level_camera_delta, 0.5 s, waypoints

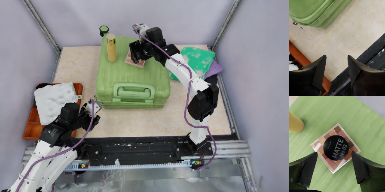R -22 678 603, -56 55 62, 78 11 62, 81. L -250 817 290, 42 70 57, 72 12 -68, 49. Camera 956, 1 89 46, 100 -1 0

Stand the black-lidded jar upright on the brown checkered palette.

R590470420497501498501 L500501500500499501501
